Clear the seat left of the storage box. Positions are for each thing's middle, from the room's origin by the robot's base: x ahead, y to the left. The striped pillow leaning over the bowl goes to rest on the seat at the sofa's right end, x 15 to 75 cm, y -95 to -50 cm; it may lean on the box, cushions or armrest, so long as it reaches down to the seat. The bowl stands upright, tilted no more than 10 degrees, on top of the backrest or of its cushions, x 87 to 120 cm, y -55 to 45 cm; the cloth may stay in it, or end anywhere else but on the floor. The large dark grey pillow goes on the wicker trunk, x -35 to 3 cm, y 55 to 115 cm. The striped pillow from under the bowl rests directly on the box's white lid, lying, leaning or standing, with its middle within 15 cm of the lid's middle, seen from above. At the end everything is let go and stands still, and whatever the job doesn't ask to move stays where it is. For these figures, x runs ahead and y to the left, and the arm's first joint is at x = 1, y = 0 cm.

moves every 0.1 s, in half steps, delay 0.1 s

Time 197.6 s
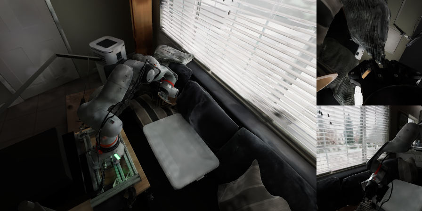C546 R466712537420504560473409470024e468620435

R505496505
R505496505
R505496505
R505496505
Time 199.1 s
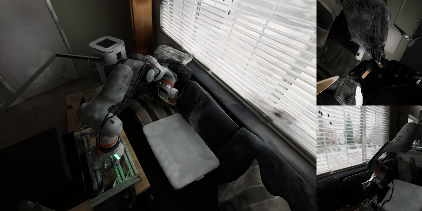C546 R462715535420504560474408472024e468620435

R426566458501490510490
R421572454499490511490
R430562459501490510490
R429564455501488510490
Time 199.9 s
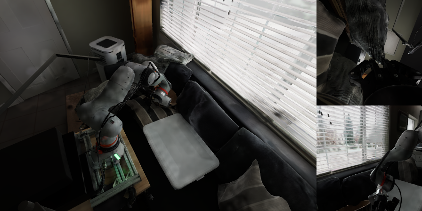C546 R447731526417501556482405474024e468627437

R420556450505486511490
R410558446505484511490
R422550451505486509490
R416548451507488509490
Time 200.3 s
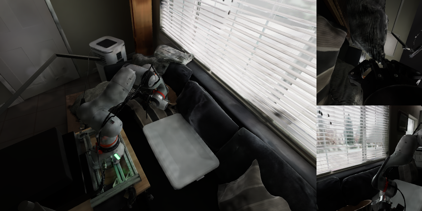C546 R438737522415498553486404474024e468631439

R409546451506488507490
R399548449506488507490
R413542456506488507490
R408544459505490505490
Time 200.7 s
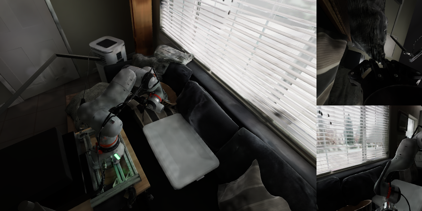C546 R428742517414495551489405472024e467635440

R406546460505492505490
R399550460505494503490
R413544464503494503490
R410548469
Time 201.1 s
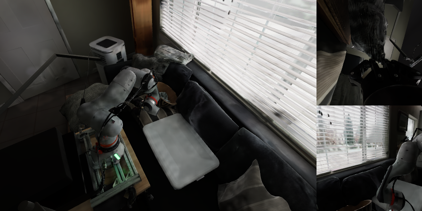C546 R417747514413493548491405471024e465638442

R408550474
R400552476
R416548480
R412552483501504502490
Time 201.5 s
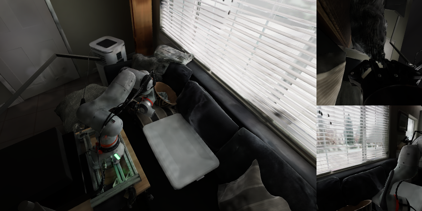C546 R406751511412493546493405470024e462641444

R411554485
R410554490502506499490
R425548492502506499490
R431546492502506499490
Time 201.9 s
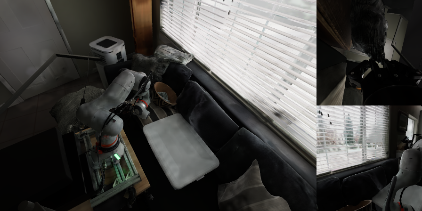C546 R394756510412493547493404471024e459645446

R442542493502506499490
R451540495502508499490
R456540498502508499490
R462538498502508499490
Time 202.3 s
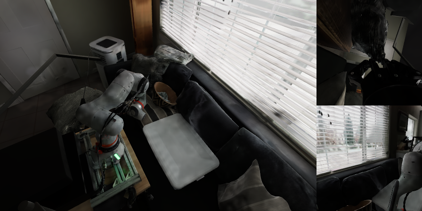C546 R387758510412493547493404472025e456647447

R468538498502508499490
R473538499502506499490
R473538501500506500490
R473538501500506500490
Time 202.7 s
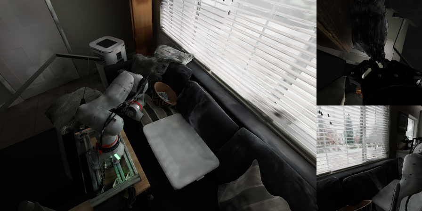C546 R383759509412492547493405470025e455649447

R471538502499506498490
R475538501498506499490
R482536501498506499490
R488536501498506499490
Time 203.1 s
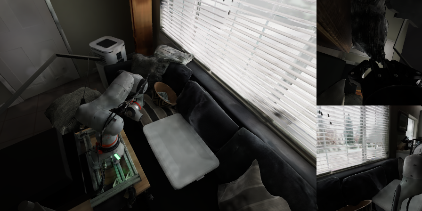C546 R381760509412492547492405470025e454650448

R490536501498506501490
R490536501498506501490
R492532500
R494524500
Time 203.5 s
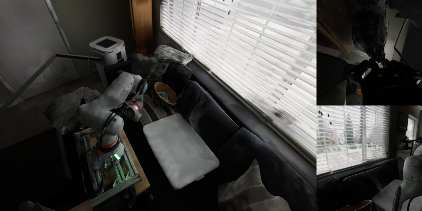C546 R380762509413492549492405471025e454652448

R498514501
R502504501
R504496501
R504494501
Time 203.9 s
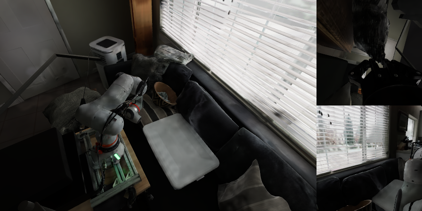C546 R379765509414492550492405471025e453654448

R504492499
R504492499
R504492499
R504492499
R504492499
R504492499
R504492499500500500515
R504492499500500500515
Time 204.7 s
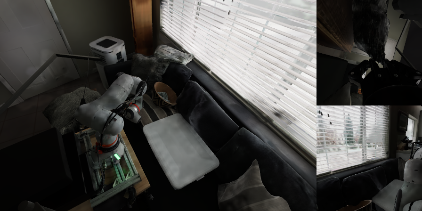C546 R379765510414492550492405471025e453654448

R504494499500500500515
R501494496500500500509
R494492493
R490494493
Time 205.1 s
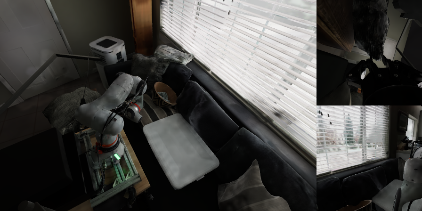C546 R381765510414493550490405471040e453653448

R490496494
R493496496
R493496498
R494498502
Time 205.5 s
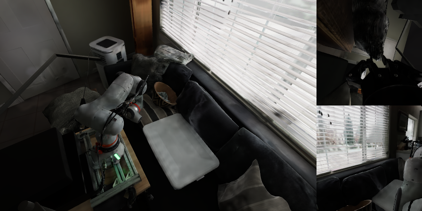C546 R380764509414493550491405471039e453653448

R497498503
hold
R501524502496500493524
R501548502491500484524
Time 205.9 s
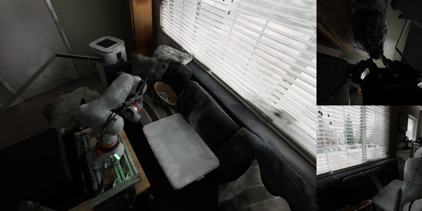C546 R380764509414493550491405471042e453653448

R522552490488500480533
R539546477488500480524
R563498472490496480514
R582454473490494478505
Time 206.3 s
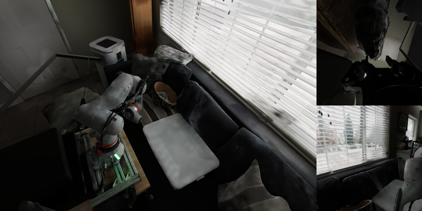C546 R383770507414502550484404476075e453649448

R579406486491490474500
R573374494487486468500
R563358495484484465495
R556352493482482464495
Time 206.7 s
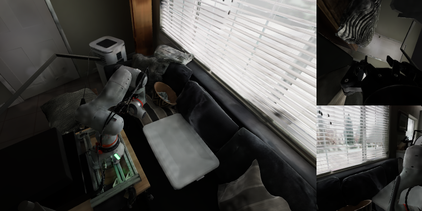C546 R393755510413512548474406477072e453631445

R553354489482482464494
R553360487481482462500
R537406483484486471500
R524450481486490481500
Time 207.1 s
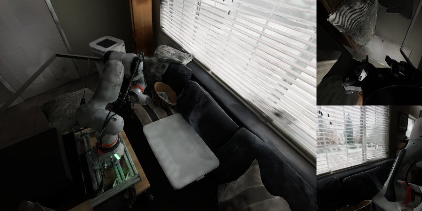C546 R400733512413528542462410480066e449608438

R513490480490494488500
R511518480492496492500
R512528484492496494500
R512524490492496494500
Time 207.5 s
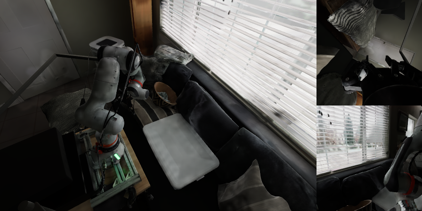C546 R401730509414531540459411481066e447600434

R510518499495496495500
R505512505
R502508508
R501506510
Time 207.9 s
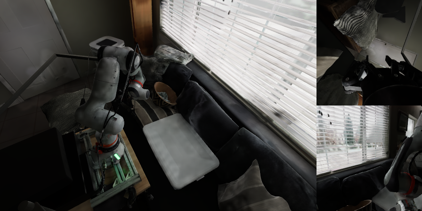C546 R402731508414534538457411483066e447600434

R500504508
R499504504
hold
hold
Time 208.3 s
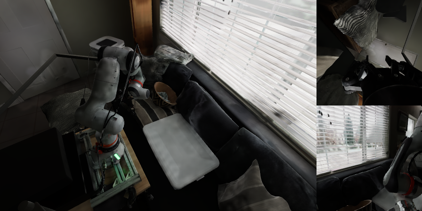C546 R402732509414534537457411483066e446601434

hold
hold
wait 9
R525484508497498490500
R552472517493496481500
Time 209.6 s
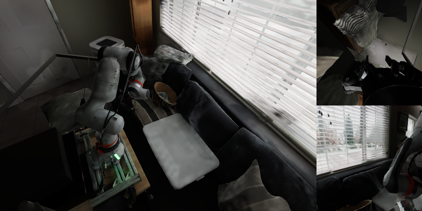C546 R402732509414535537457411483066e446601434

R573458523490494472500
R583446529487494468500
R583442529486492466500
R580444527486492464500
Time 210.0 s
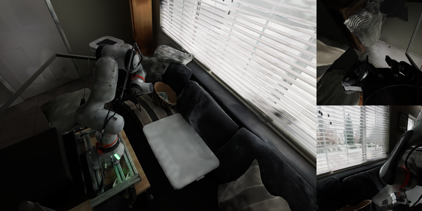C546 R414727513418548532446417485066e445596431

R578450526486492464500
R577454524484494465500
R577456524485494467500
R580458525485494467500
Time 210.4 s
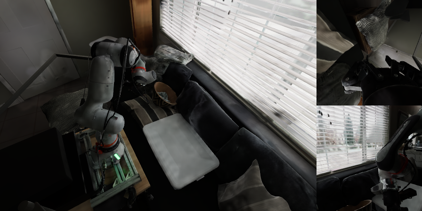C546 R427720517426563524433427487066e443591427

R582460527486494466500
R583460529486494466500
R556472522491496475500
R556476524490496478500
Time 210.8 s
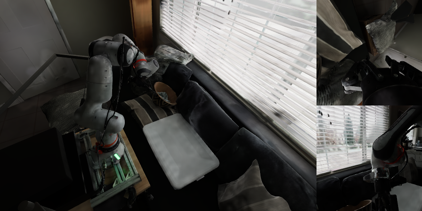C546 R440713521437576517422438488066e441589425

R563480524489496476500
R578480528486494473500
R561484525490496480500
R561490526488496480500
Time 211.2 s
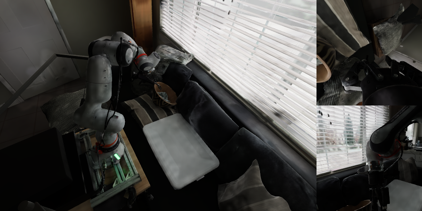C546 R450709524448584513415449488066e441589425

R568500527486494481500
R579504532485492477500
R562508528487494485500
R562516530487494485500
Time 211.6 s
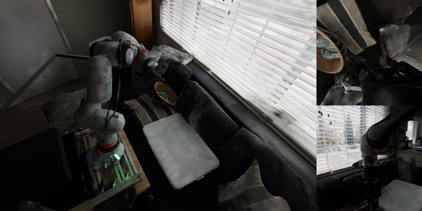C546 R461708527457590508410458488066e442592427

R567524533487494485500
R579528536487494483500
R561526531489496489500
R563534532489496491500
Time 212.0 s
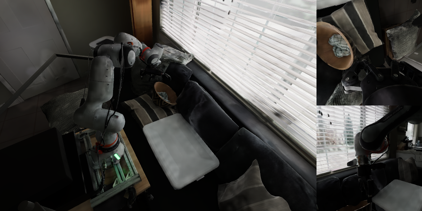C546 R472709531465594504407466487066e444597432

R567542533490496493500
R574546533489496491500
R562542530492498494500
R556540528493498496500
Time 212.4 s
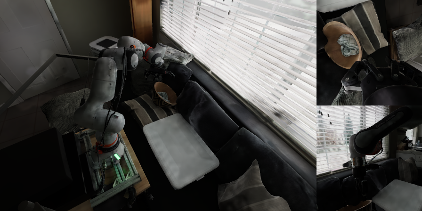C546 R482714535471596501405471486066e446605437

R546534524493498496500
R541528522493498496500
R536524519493498498500
R530522517493500498500
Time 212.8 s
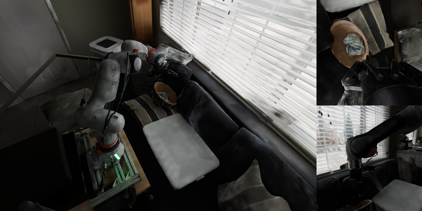C546 R488718538474597499404474486066e449612440

R525520514
R522518512
R519518509496500499500
R519516509
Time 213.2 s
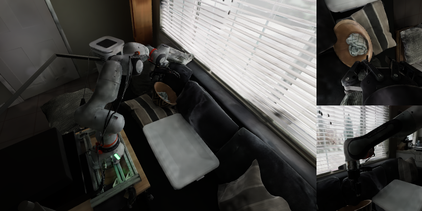C546 R492720539476597498404476486066e451616442

R517516508
R512514505
R507512502
R502510501
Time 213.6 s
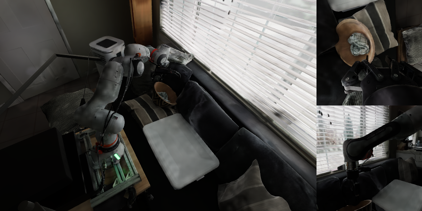C546 R494721540477597498404477486066e452618442

R500508500
R499506498
R499506498
R499506498
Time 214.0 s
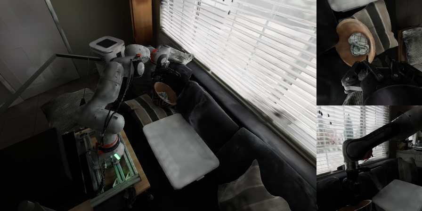C546 R494721540476597497404476486066e452620443

R500506500
R498504501
hold
hold
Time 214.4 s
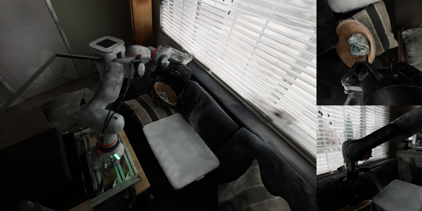C546 R494722540476597496404476487066e453621443

R496498501
hold
hold
hold
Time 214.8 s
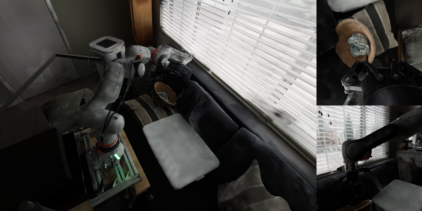C546 R494722541475597497404475486066e453622443

hold
R493524498
R486550496
R482576495499500498500
R481592497
R483594499
R485584500503502495500
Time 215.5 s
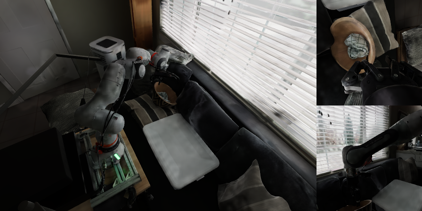C546 R490733539474596495404474487066e453625444

R490568501503502495500
R494544502503502495500
R495534504503500495500
R497528503505500495500
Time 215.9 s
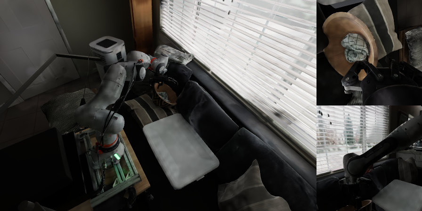C546 R489741539474596495404474487066e453629446

R497528503504500493500
R497530503502502493500
R496530501503500495500
R496530501503500495500
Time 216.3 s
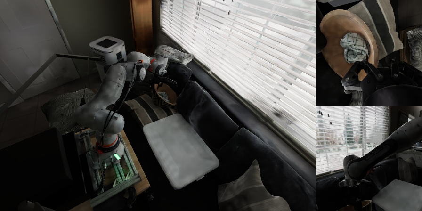C546 R488744539474597495404474487066e453630446

R498528501503500495500
R499526502503500495500
R501520502505500495460
R501514504505500495460
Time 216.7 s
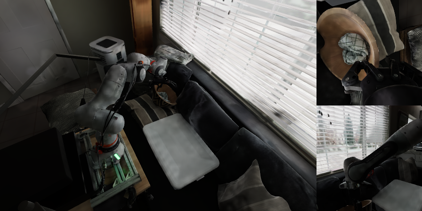C546 R487747539474597495404474487063e453631446

R501510504505500495460
R501508502503500495460
R502508501503500495460
R502508501503500495464
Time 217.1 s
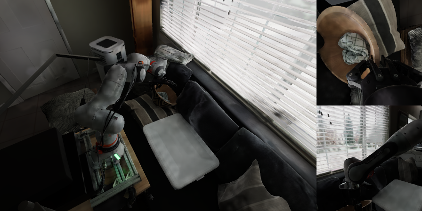C546 R487747539475597496404474487027e453631446

R500508500503500495473
R495504497501500498482
R493504498499500498485
R493504498499500498485
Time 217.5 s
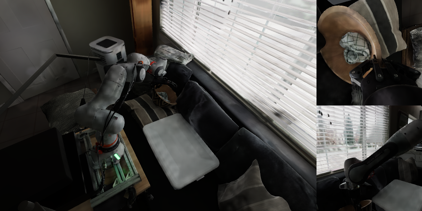C546 R488748540477597497404476487015e452631446

R495502497500500500485
R495502497
R495502497
R495502497
R495502497
R495502497
R495502497
R495502497
R495502497
R495502497
R495502497
R495502497
R495502497
R484476496498500509490
R474450495497500519490
R448418492497500519490
R422386489499500517490
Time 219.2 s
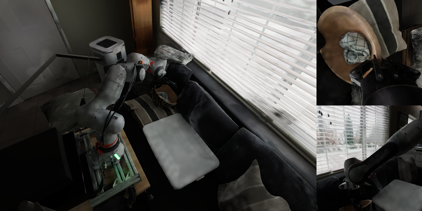C546 R487747539476597496404475487015e451629446

R414348489501496504490
R428360489
R437342484505494488490
R467336480509488475490
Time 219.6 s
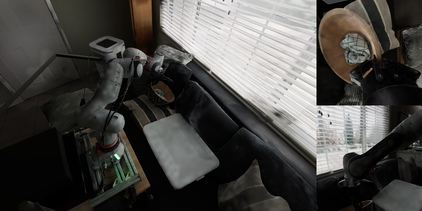C546 R476734540474597496405474484015e447619444

R490328478512484461490
R504360478510490468490
R513356473511488466490
R524354473513486463490
